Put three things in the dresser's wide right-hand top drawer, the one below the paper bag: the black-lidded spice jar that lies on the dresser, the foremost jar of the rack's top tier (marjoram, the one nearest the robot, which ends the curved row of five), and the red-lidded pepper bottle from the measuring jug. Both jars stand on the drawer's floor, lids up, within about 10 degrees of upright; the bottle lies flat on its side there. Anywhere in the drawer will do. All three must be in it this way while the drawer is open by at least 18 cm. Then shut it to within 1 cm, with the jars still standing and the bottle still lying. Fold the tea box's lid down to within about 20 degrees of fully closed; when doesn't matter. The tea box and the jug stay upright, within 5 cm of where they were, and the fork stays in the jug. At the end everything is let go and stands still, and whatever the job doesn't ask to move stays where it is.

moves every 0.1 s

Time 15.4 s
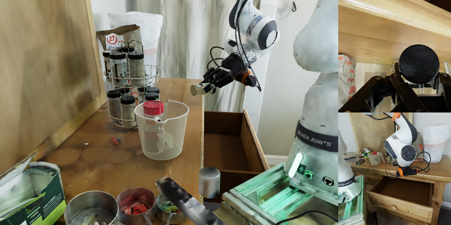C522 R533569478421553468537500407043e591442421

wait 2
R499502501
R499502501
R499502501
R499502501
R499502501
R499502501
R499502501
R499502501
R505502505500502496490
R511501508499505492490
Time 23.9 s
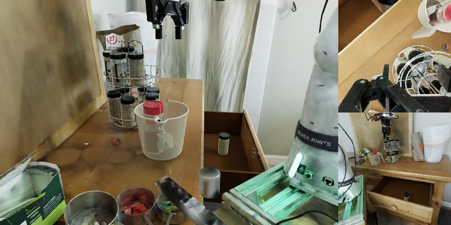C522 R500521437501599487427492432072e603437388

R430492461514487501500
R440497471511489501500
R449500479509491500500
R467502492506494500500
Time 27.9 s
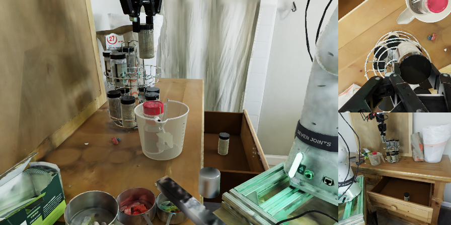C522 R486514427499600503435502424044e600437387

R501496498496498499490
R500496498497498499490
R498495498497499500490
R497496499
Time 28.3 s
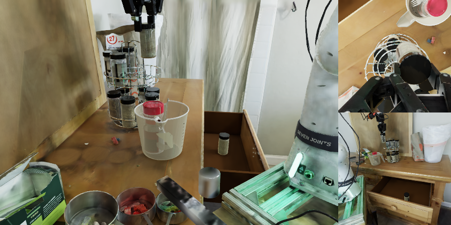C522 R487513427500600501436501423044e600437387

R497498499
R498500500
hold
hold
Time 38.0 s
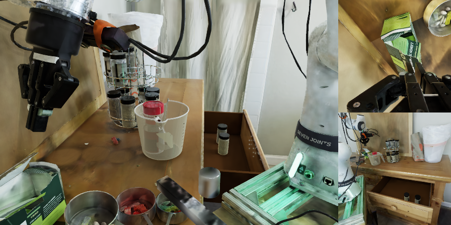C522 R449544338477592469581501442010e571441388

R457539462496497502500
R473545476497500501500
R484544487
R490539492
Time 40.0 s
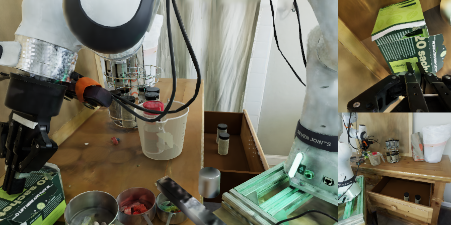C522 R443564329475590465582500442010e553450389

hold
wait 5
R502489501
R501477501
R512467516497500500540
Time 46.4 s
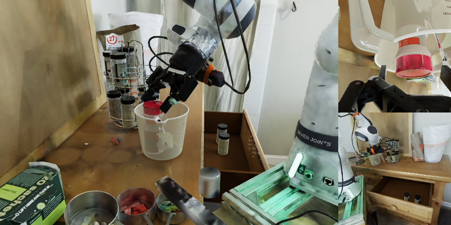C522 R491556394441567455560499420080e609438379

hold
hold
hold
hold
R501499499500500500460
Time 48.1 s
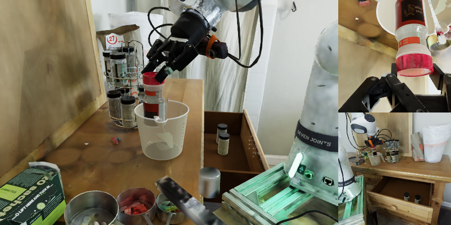C522 R492534393440566454561501421052e626445369

R512434501
R509458502
R506478503500501497490
R504494504500501496490
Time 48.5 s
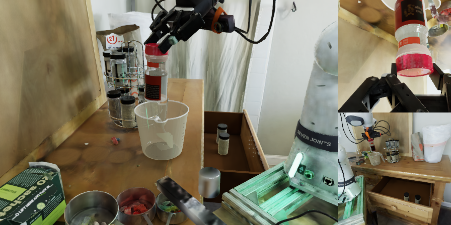C522 R494520393439565455561503421052e635451363

R503501505499501496490
R502503506499501496490
R502503505499501496490
R501502505499500496490
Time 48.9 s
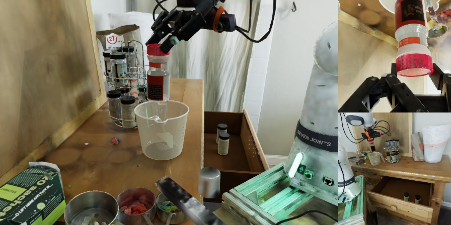C522 R495521393440566455560501420052e635452363

R499500503
R497499501
R497499500
R498500500
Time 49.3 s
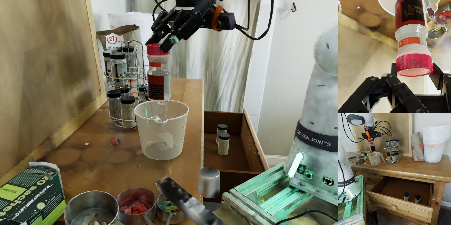C522 R495520394441567455560499420052e634451363

hold
hold
hold
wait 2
R505499511501503497490
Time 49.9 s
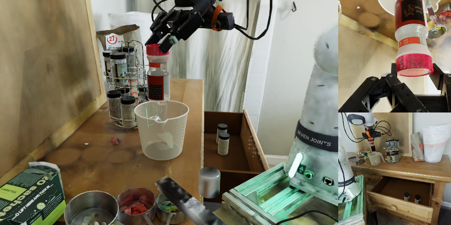C522 R495521394442567455560499420052e633450363

R510499523501506494490
R519498543500511487490
R526498558499516482490
R533501567497521479490
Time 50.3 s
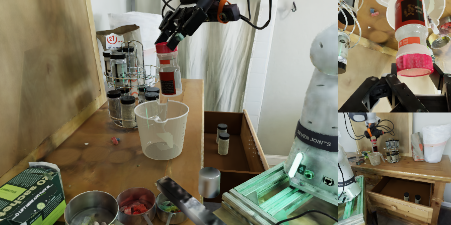C522 R500521407447576462550493414052e630450361

R537505570495525477490
R541513565494527476490
R543518560493529476490
R545523552492530477490
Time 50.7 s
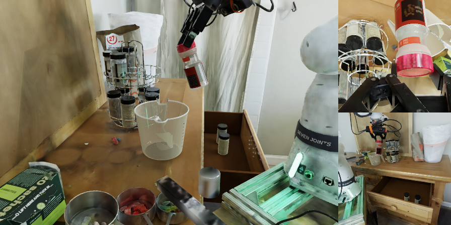C522 R514525428458586473521480404052e621448358

R546526546491531479490
R548530539491532480490
R550534534491532481490
R553539528492532481490
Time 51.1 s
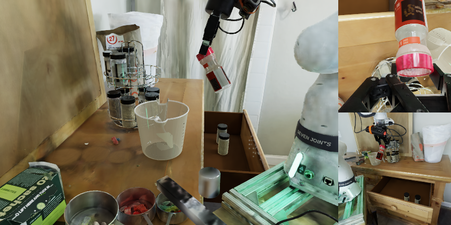C522 R529533442469592478483472406052e613446358

R556545523492532481490
R558550518492533481490
R557552516492533482490
R552557516491533482490
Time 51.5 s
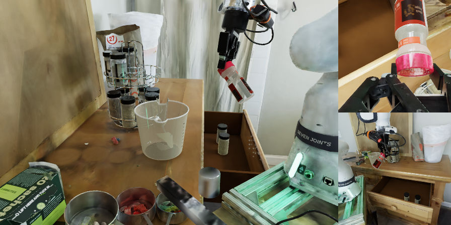C522 R548547449480595477447470420052e605443361

R548560516491533482490
R539566515489532482490
R532571514488531482490
R522578512486531483490
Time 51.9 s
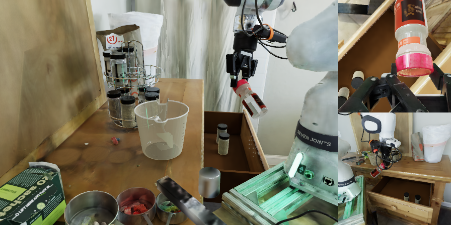C522 R562564454490596472419476447052e597439374

R514583510484530483490
R502588508483529484490
R492592508481528484490
R481595507480526486490
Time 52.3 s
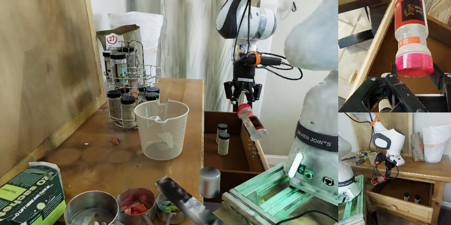C522 R566587455497592460404486477052e592439405

R474598505479525488490
R471600504478524490490
R471601504477524491490
R476597504481520493490
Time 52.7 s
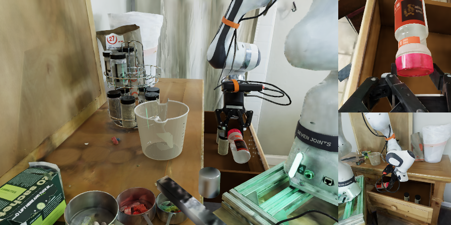C522 R561612455494582442400495503052e590454441

R479593504485515495490
R483581502491509497490
R485569501496505498490
R487549501
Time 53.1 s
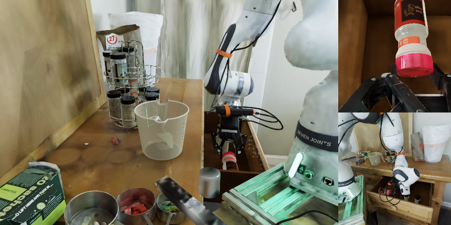C522 R559635456490575435401499514052e588475461

R489534501
R491518502
R492509501
R493503500
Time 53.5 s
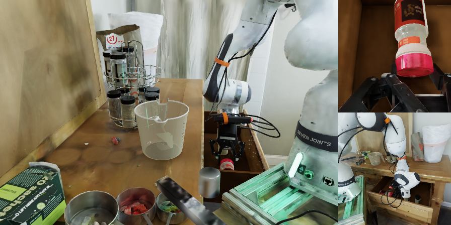C522 R558641456489575434401499515052e587481464

R494501499
R494501498
R494501497
R495501497
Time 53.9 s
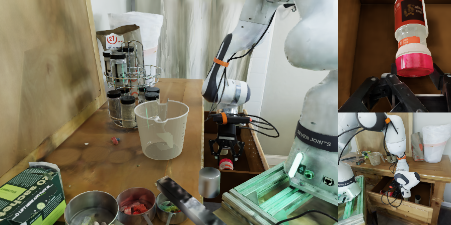C522 R557642457490575435401500514052e587481464

R496501497
R499500497
R500499498
R501499498
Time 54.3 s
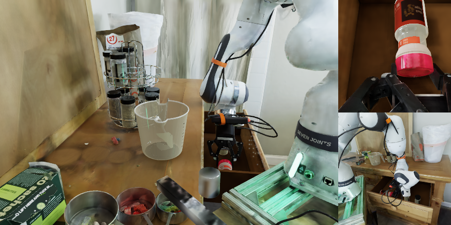C522 R556642456492576435401501513052e585481464

R501499499
hold
R499498500
R499498500
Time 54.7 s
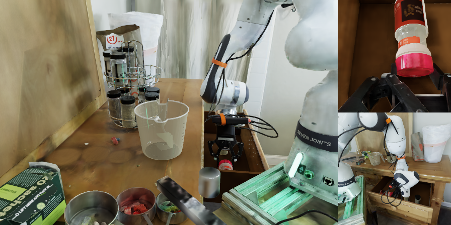C522 R556642456491576435401501514052e585481464

R499498500
R499498500
R499498500
R499498500500500501516
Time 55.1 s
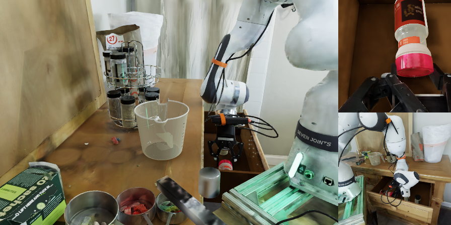C522 R556642456491576435401501515052e585481464

R500498500500500501516
R499498500500499501516
R499498500500499501511
R500487504
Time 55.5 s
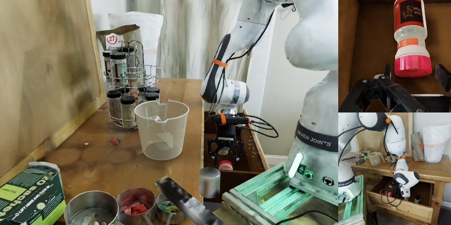C522 R556642456491576436401500515068e585480464

R501477509
R503460516
R505445521499500501500
R508434527501501503500
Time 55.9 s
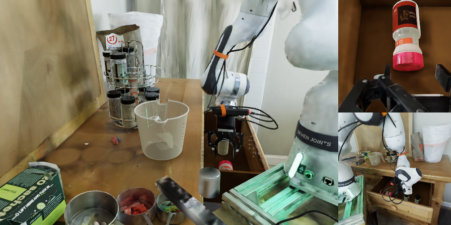C522 R556633462490577436401499515068e587474460

R511427531502501504500
R519425533504503508500
R525425533505505511500
R543439526504509516460
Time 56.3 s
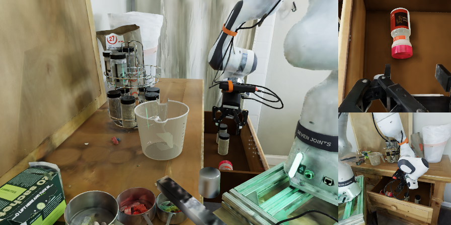C522 R561612473481578441402490518067e594461450

R559452520502513519460
R573471511501516521460
R580484506499518522460
R577498505499520523464
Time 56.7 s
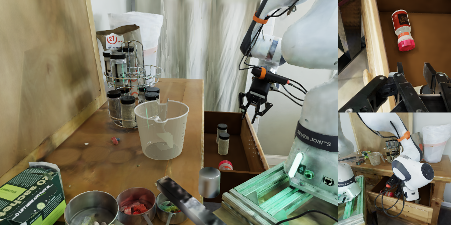C522 R583602478456573448411470534031e608456444

R571506507498522524474
R553523514498524524484
R538538520498526524495
R518552524498525521500
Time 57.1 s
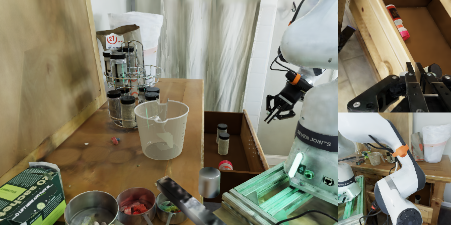C522 R600605481428560465432452556010e624462446

R503561524498524519500
R493558522497519516500
R488552520498515512500
R491536516498508508500
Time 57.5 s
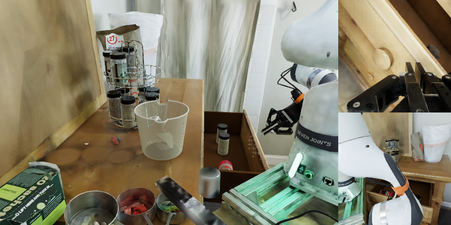C522 R599619484414548481454444569010e635476452

R495523513499504504500
R500514511
R502508509
R502507507
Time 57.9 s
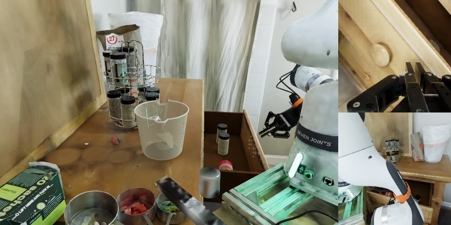C522 R598622486413546483456443570010e637481454

R502507505
R501508503
R500507501
R499505500
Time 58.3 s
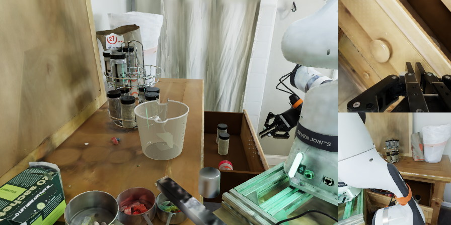C522 R598623487413546483456443570010e637482454

R500502500
hold
R500497500
R500496499
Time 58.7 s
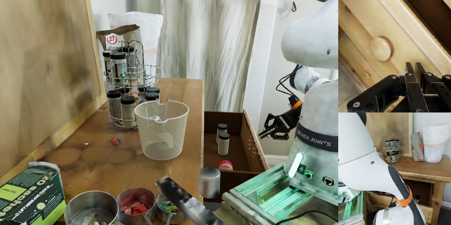C522 R598624488413546483457443570010e638483455

R500496499
R500497498
R500497498
R501497498
R501498498
R501498498
R496498499
R492498500
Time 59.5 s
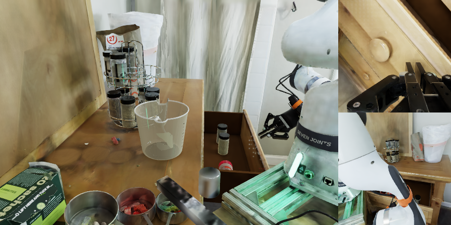C522 R598624488412545483457443570010e637483455

R487498500
R483499500
R482500500
R481501500
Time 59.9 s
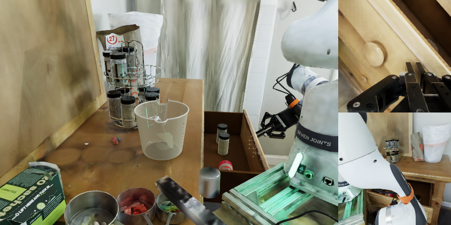C522 R594623488412544482457443570010e637483455

R481502501
R478503502
R469503504
R462503505
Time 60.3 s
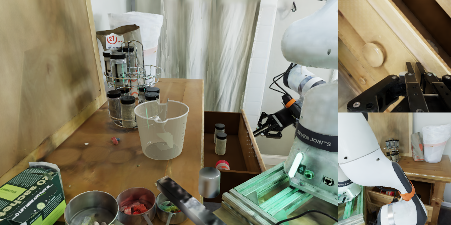C522 R590623489412544481457443570010e635483456

R453503506
R447503507
R443503508
R441503508
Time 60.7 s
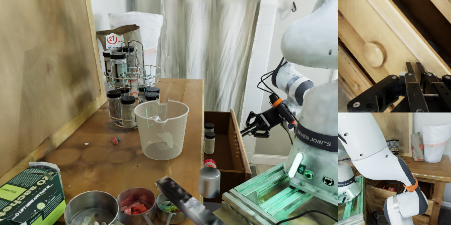C522 R579623490412544481457443570010e632483458

R442503508
R443503508
R444503508
R444503508
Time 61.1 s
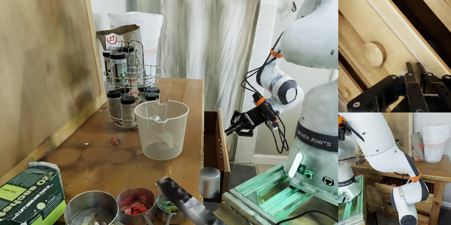C522 R561622493412544481456443569010e625482460

R444504508
R444505507
R447506506
R449507505
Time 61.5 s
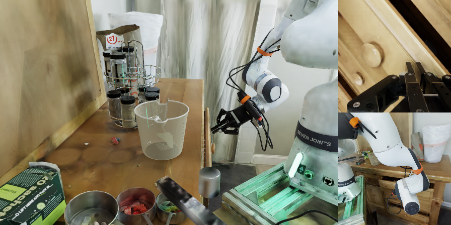C522 R547621495413545482456443569010e620482462

R457508504
R463509504
R469510504
R473511504
